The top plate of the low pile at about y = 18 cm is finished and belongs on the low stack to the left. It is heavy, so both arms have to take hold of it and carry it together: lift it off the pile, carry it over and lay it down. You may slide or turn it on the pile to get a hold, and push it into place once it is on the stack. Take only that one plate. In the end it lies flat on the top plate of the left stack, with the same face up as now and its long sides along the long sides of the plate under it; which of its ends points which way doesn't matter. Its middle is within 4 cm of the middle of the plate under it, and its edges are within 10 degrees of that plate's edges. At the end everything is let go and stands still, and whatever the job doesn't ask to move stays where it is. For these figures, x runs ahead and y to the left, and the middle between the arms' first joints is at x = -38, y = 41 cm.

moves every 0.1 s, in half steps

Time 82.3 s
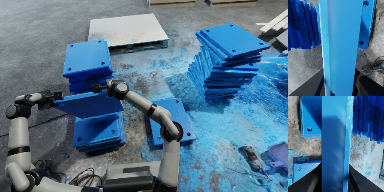C551 R445659387462588530478461589032e526637313 L366662372511590541519539410031e391644269

R521474520512504501490 L510480503508500497490
R514474521512504501490 L504480502508498497490
R512474521512502501490 L504480502508498497490
R512474523512502501490 L502480504508498497490
R510474523512504501490 L500480506510500497490
R504478524512504501490 L495482508510500497490
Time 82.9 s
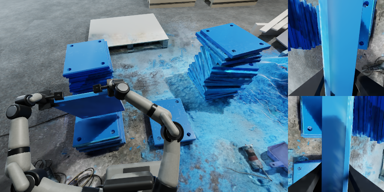C551 R445659387462588529478461589032e526637312 L366662372511590542519539410031e391644269

R500480528514504503490 L491484511510500497490
R495484534514504503490 L487486517512500497490
R493488540516504503490 L486488521512498497490
R487492545516504503490 L482492523512498497490
R483492545514504503490 L478492524512498497490
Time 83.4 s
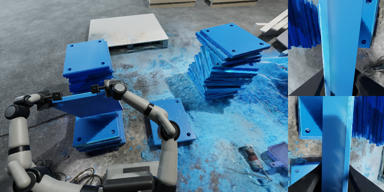C551 R440662389462587530477459588032e522639314 L361665374511590543519540411031e390645272

R481494545516504501490 L476492526512500497490
R479494545516504501490 L478490528512500497490
R481494545516504501490 L480488529512500497490
R481496545516502501490 L482490529512500497490
R481498543516502501490 L484492527512500497490
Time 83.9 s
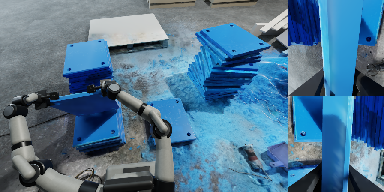C551 R433665394461586532477457588032e515642317 L353668378510589544519542411031e390647279

R479502541514502501490 L484492527512500497490
R479500541516502499490 L486490527512502497490
R481500539516502499490 L490488527512502497490
R490498533516502499490 L496486522514502497490
R494498528518502501490 L503486518514502497490
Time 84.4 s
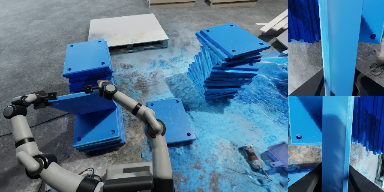C551 R427670397460585533477456587033e510645319 L347672381509588546520544412031e390650284

R499502512516500501490 L504494502512500497490
R500506500514500501490 L501502486510500497490
R509506485514500501490 L502506468512498497490
R513506481520502503490 L507506462514498497490
R518514475522502504490 L504516452516496497490
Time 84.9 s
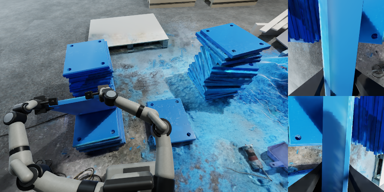C551 R427674391459583538478450584033e517645320 L348677376508586551518549415031e387649273

R518520473522502502490 L506522450516498497490
R520526471524502502490 L506532446516496497490
R524532474524504502490 L506540446514496497490
R526540476522504500490 L508546446512496497490
R526544478522504500490 L508554446512496495490
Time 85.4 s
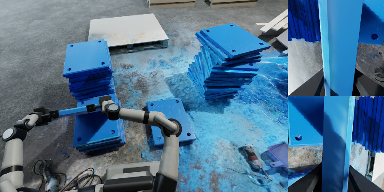C551 R430681378457576548479439576033e528647320 L350684363506579562517560422031e387649253

R528552478520504499490 L510562445510496495490
R530558476518506499490 L510570445508496495490
R532564476516506497490 L510576447506496494490
R532568474516506497490 L510582445506496494490
R534570474514506497490 L510588445505496492490
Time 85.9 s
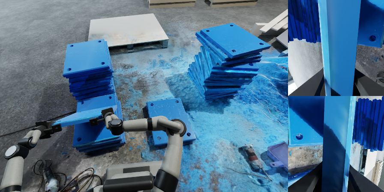C551 R433691366455568558479429567033e535652322 L354693351506570571514570430031e390652237

R536574475514508497490 L512592445503496492490
R536576477512510495490 L514596447503494492490
R538578479512510495490 L516598447501494492490
R540576481510510495490 L518598451501494492490
R538574479510508495490 L516598453499494492490
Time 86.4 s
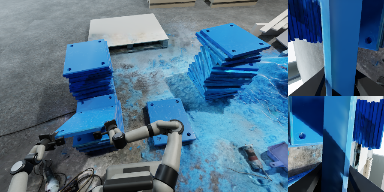C551 R437702356454559566481420557032e536663327 L357704340505561579514578439030e393655227

R531566492510508495490e499552516 L510590467499496492490
R526560502510508495490e497548514 L508584479498496494490
R517552515508506497490 L498574498500494496490
R500500500500500500490 L500500500500500500490
R500500500500500500490 L500500500500500500490
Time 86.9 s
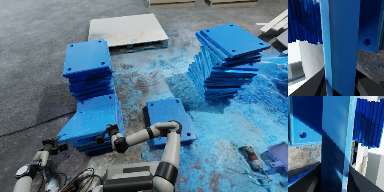C551 R438708355455556570481418554032e535668328 L359710338506557582510581443030e394656226

R505490492 L505492490
R505494482 L503502480
R505494484 L501500484498496496490e509504485
R501496492 L497502492500496496490
L496504500500496496490
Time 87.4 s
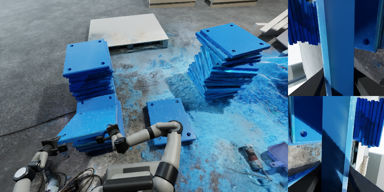C551 R440707353455556570481418554032e536667328 L360708336507557582509581442031e395656223

L496504500500496496490
R502502500 L498508500498496494490
R504506500504502498490 L498510498498496494490
R508512505502502498490 L498518498496496494490
R514518507502504496490 L500524496494496494490
R518522507500506494490 L500528496492496493490
R521528512501506492490 L500536496492494493490
R521530518501506492490 L498536502492494493490
R518532525503506492490 L495538510494494496490
R514534531502508494490e500524506 L489540515496494496490
R500500500500500500490 L500500500500500500490
L500500500
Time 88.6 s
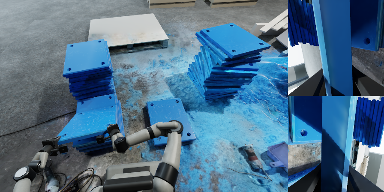C551 R440707353456557569480419554032e536666327 L360708335507557582505582443032e395656223

R504500496 L503502492
R507498490 L504502496
R505498488 L502504496e502502496
R501500490 L498504500
R500500494 L498504502500496496490
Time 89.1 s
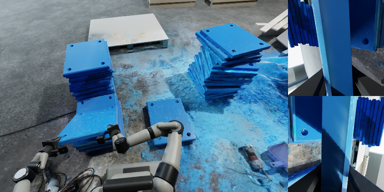C551 R441707353456557569480418554032e537666327 L361708334508558581505581442032e396657222

R500500494 L498504502500496496490
R503504492 L498510500502496496490
R505510490 L498516496502496496490
R507516490504500498490 L500520494502496496490
R509520491506502496490 L500524494500496494490
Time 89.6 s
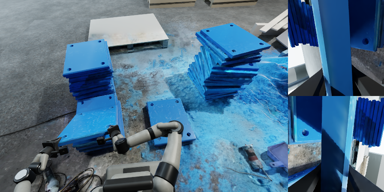C551 R441708351456556570480418554032e537668328 L361709333507556582504582443032e396657222

R508520495506502496490e493538512 L500524496500496494490
R510522499504502496490 L500526498498496494490
R510520507 L498524506498496494490
R509518515502504496490 L493524512496494494490
R508520521502506496490 L491526517496494496490
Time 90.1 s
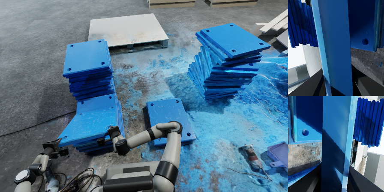C551 R441709351455555570480417552032e536670329 L361710333508555583503583444033e396657222

R500500500500500500490 L500500500500500500490
R500500500 L500500500500500500490
R501498488 L501500492
R499496480 L503498484
R498494472 L503498486
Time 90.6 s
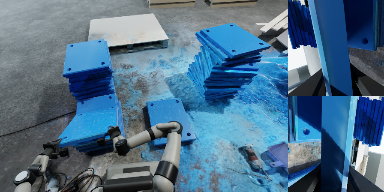C551 R442708350457557570480418554032e536671329 L362710331508556583500583444034e397658220

R496494470 L503496484
R494492469 L507494484
R493490465 L505494490
R491488465 L502496498
R491486461506498502490 L506494496
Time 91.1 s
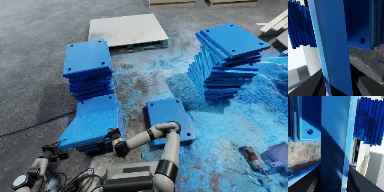C551 R443708346457558569479419555032e535673330 L363709328508556582500583444034e399659216

R489484455508498505490 L506494498
R487482453508500505490 L504496502
R487482453510502505490 L503496508
R488480449510504505490 L503498510
R488482451510504505490 L505500510
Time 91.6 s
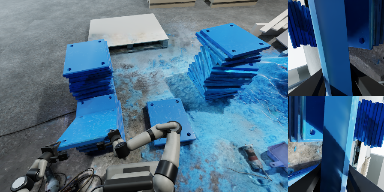C551 R443707343456560567477420556032e536671329 L363708326508556582500583444034e400660215

R488482451510504505490 L505500510
R491492483506494502490 L505506510
R497496488506496500490 L505514512496498496490
R500502498504498498490 L503522512494498496490
R506508506504500496490 L503530516492498495490
R506512521502502496490 L500536522490496495490
R500500500500500500490 L500500500500500500490
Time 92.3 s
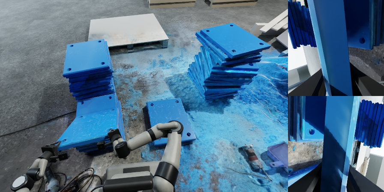C551 R443707345456559567476420555033e536668328 L363708328508556582500583444034e400659215

R500500500 L500500500
R501500486 L504504494
R497498480 L502504498
R496496472 L500504498
R495494466 L500506500
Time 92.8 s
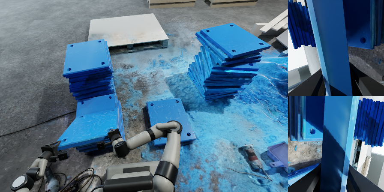C551 R443706344457561567477421557033e536670329 L363708327508556583499583444035e400660215

R493492459 L502506500
R492490451 L500508500
R490488447506498500490 L502508502
R487492453506500500490 L502510504
R486488439508498501490 L502512502
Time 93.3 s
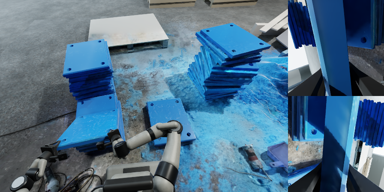C551 R444705342457562566476422558033e536668329 L363707327507555583499583445035e400660215

R487488435508500501490 L502512502
R484486423508498501490 L502510494
R484486415508500503490 L507510492
R484486421508500503490 L506510494e502500498
R481490428508502505490 L504512500
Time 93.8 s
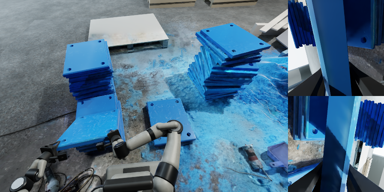C551 R444704341458563565475422558034e536667328 L363706326507555583499584445036e401660214

R481490428508502505490 L504512500
R481490428508502505490 L504512500
R486504471502490502490 L502520502
R484512475504490502490 L502526504
R482518479506490502490 L500534504
R481524483504490502490e492510503 L498538506
R500500500500500500490 L500500500500500500490
R500500500 L500500500
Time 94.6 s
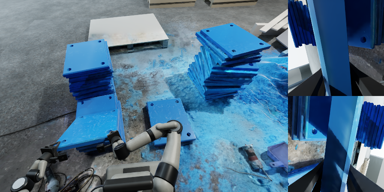C551 R444706341457561566473421555035e535666328 L363708326507554584499584446035e401660214

R502488496 L502488496
R503480488 L508480497
R503476482 L506484494
R502474478 L504488496
R500476478506496500490
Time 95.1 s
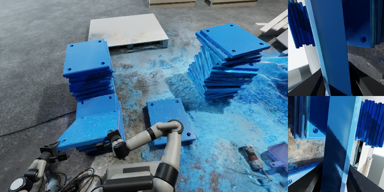C551 R445703340458563565474423558034e536664327 L364705325507556583498583444036e402660213

R502470476508496501490
R500468474508496503490
R495476480508496503490 L498504502
R493484481508496503490 L496506500
R491488485508496503490 L496508500
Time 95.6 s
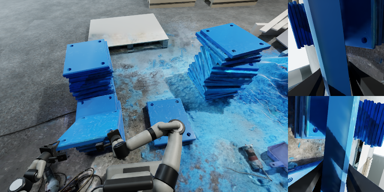C551 R445700339459564565473423558034e536662326 L364704325508554584498584445038e402660213

R492480479508496503490 L496508500
R494472475508496503490 L496508500
R494474477510496503490 L496510500
R494480479510496503490 L498512500
R493484481510496503490 L498514500
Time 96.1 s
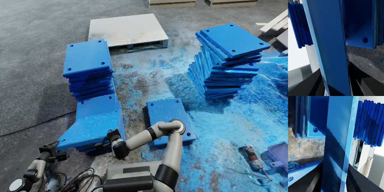C551 R445698338459564565473424559033e537660325 L364703326508554584498584446039e402660213

R493484481510496503490 L498514500
R493486481510496503490 L498514500
R493486481510496503490 L498514500
R493488489506494504490 L494510506494498502490
R494488498504496504490 L489506513492498503490
R489498507502496504490e516468477 L477508518492494505490
R485508515502496504490e512462475 L464514519494492506490
R480522523 L457528517494488504490
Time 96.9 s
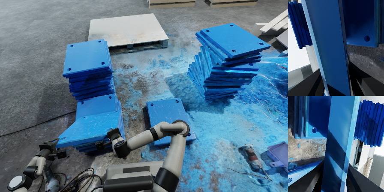C551 R445698340458564564474423559034e539654321 L364701329506555583496583445040e401659214

R500500500500500500490 L500500500500500500490
R500500500 L500500500500500500490
R505492486 L513500485
R505484480 L509498493
R510480479506498498490 L506500494
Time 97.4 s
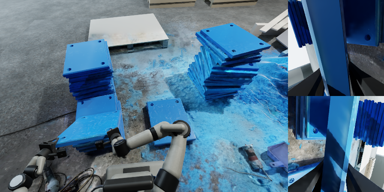C551 R445698340458566563475425561034e539652320 L363701329505555583496583445040e401659214

R510476477506498500490 L506500496
R512468471508496499490 L508500499
R508472479510496499490 L506502498
R510470477510496501490 L513498493
R508468475510494499490 L513498493
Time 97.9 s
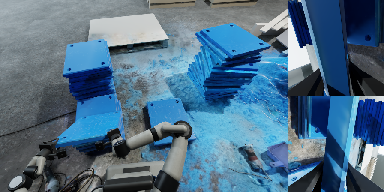C551 R446696338459567562475426563034e540649318 L364700328505555583496584445040e401660213

R510466471510494499490 L515496491
R511460465510494501490 L513498493
R511456461512492501490 L508500495
R511456463512494499490 L506502498
R511446457514490501490 L510500499
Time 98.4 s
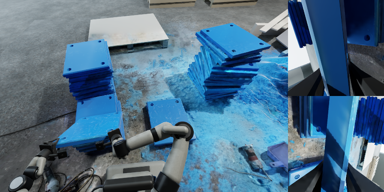C551 R448696337460568562476427565034e540646315 L365699327504555583496583445040e402660212

R509444455514490501490e507514513 L510500499
R507450464516490501490e503518518 L508504501
R505448464516488501490e506522521 L508504501
R507448462518488501490e506522521 L508504499
R507444460518486501490e510534531 L510504499
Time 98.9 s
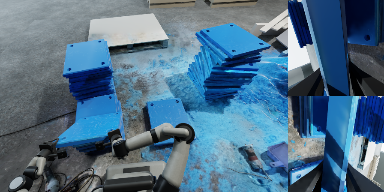C551 R447697337462568562478428565033e540641311 L365699327504555583496583445040e403660212

R509444459516486501490e513546543 L510504499
R509442457518484499490e514556553 L512504499
R511444457516482499490e517572569 L512504501
R513444457518480497490e522588588 L510504501
R513444457516478497490e527600602 L508504501
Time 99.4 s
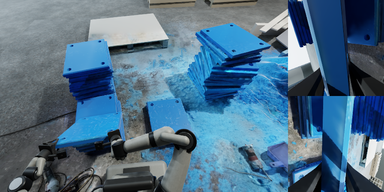C551 R447697337463568563483428567032e537633301 L364699327504555583496583445040e403660212

R513444457518476495490e531616621 L506504500
R515442459519474493490e539632645 L506502500
R515442461519470491490e546646668 L506502502
R515444463519468489490e554660695 L506500502
R515444465519466487490e562672717 L506500502
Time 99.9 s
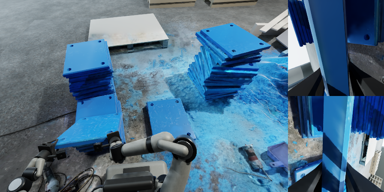C551 R447697335465567565484427567031e534628294 L364699326503555583497584445039e403661211

R516448479516472497490e558664695 L508502505
R516444479519466491490e568676726 L510502505
R517450487514474499468e560662691 L510502505
R517452489514472499468e561666699 L510504505
R519456493512478505467e556650665 L510504505
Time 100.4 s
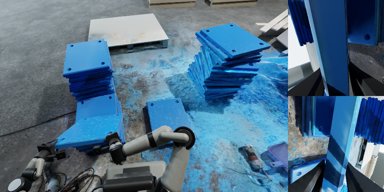C551 R447695332463568563474427564036e537636306 L364699326503555584497584445040e403661211

R518460503511490509464e535602595 L510506505
R520452503513488509464e539606601 L511504509e496498504
R518462503511492509464e531582572 L510504507
R514456501516496507490e521530520 L508504507
R518448499513494509490e529552540 L506502502
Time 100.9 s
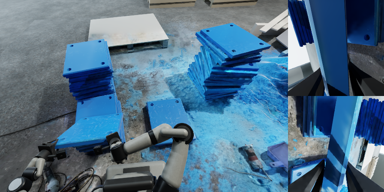C551 R447696332463569562473428564036e538640311 L364699326504555583497584445039e403661211

R516450499515492509490e529560546 L506504502
R518452499515490509490e534574561 L508504503
R516452499513486511490e540594581 L506502502
R518450495515484511490e543604595 L506502502
R518452495515480511490e550620616 L508502503
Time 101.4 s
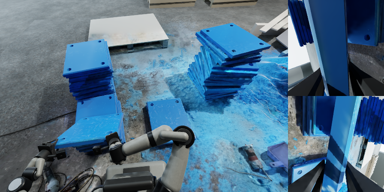C551 R447694331464569563473428564036e537636307 L364699327504554584497584446040e403661211

R518464501513488511490e536596585 L508504503
R516472507511490511490e528588578 L504508500
R513484511509496509490e516562551 L504510500
R513480511511492509490e521580570 L502510500
R511480513511492509490e521578570 L500510500
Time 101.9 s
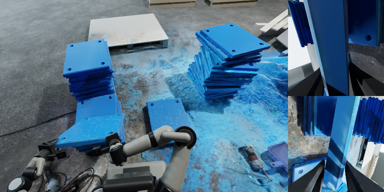C551 R448693329464570562474429565036e538635305 L365698327504554584496584446041e403661211

R511478515515488509490e526596588 L502512498
R512476521517484509490e532612609 L504514498
R510474523519484509490e530612609 L502512498
R514476527519478509490e540636641 L504512498
R514482529515488511490e532616613 L504512500
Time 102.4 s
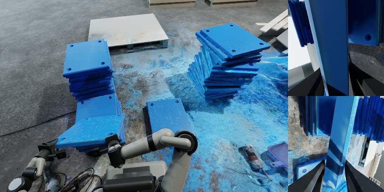C551 R447692327465571562475430566036e536631299 L364698327504554584497584446040e403661211

R514476533519480509490e538634637 L504510500
R513478537519486511490e533622621 L504510500
R515478539521478508490e542646658 L504508500
R517480541520476507490e549658676 L506508500
R515482543517484511490e543642650 L506508500
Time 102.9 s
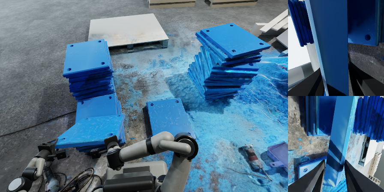C551 R447692326466570562475429566035e535629296 L364699327504554584497584446039e403661211

R517482547519478509490e549658676 L506508500
R518486551515484511490e544648658 L506506502
R518484553519480509490e551660680 L506506502
R520484560517476509490e559674707 L508504503
R519486562515484513490e549658674 L508506503
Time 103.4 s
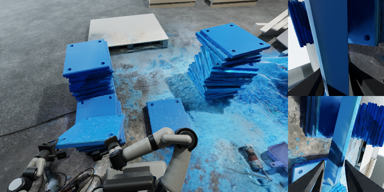C551 R448691326461568561470427562036e538635305 L365699327505555583496584445040e403661211

R516490555511498513490e526612608 L502504502
R503492536507502511490e506558551 L492504499
R497494520508502507490e494534532 L480504499500494500490
R495494520508502507490e492532529 L486504497
R497492518508502507490e492530529 L486506495
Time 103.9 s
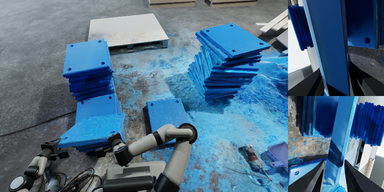C551 R450691329459567562472426561035e543643312 L368699328507555583494583445040e403661212

R495492518508500505490e489536537 L486506495
R495492518508500505490e489538539 L486506495
R495492518508500507490e489538539 L486506495
R495492518508500507490e489536537 L486506495
R495492518508500505490e489538539 L486506495
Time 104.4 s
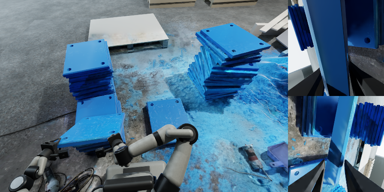C551 R450691329459567562472426561035e543643312 L368699328507555583494583445040e403661212

R495492518508500505490e487542543 L486506495
R495492518506500504490e489538539 L484506495
R495494516506500506490e489536535 L486504495
R495494516506500506490e492532533 L486504495
R495494516508500507490e492532531 L486506495
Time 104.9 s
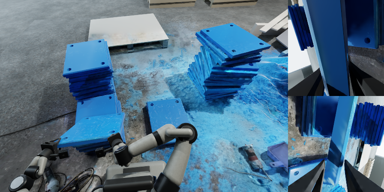C551 R450691329459567562472426561035e543643313 L368699328507555583495583445040e403660212

R495494516506500504490e489534535 L486506495
R495492516506500504490e489536537 L486506495
R495494516506500506490e489534535 L486504495
R495494514506500506490e492528527 L486504495
R495494514506500504490e492530529 L486506495
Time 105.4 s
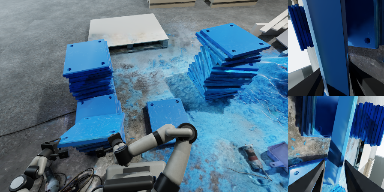C551 R450691329459567562472426561035e543644313 L368699328507555583495583445040e403660212

R495494516506500504490e490534533 L486506495
R495494514506500506490e490532531 L486506495
R495494514506500506490e492528527 L486504495
R495494514506500504490e490530531 L486506495
R495492514506500504490e489534535 L486506493
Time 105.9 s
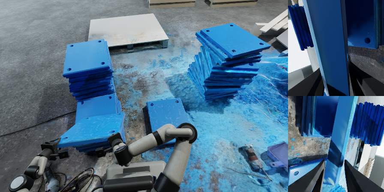C551 R450691329459566562472426561035e543644313 L368699328507555583495583445040e403660212

R495492514506500504490e490532533 L486504495
R495492514506500506490e490530529 L486504495
R495492514506500506490e492530529 L486504495
R495494514506500504490e505494490 L486504495
R497492514506500504490e505494492 L486504495
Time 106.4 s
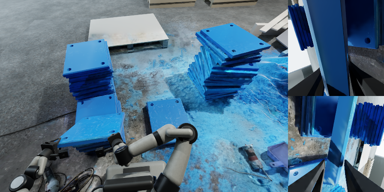C551 R450691330458566563472425560035e543643312 L368699328507555583495583445040e402660212

R497492512506500504490 L486504493
R495494510e497510512 L488504493
R495494510e494518522 L486504493
R495494508e495514518 L488504493
R497496508e497508510 L488504493
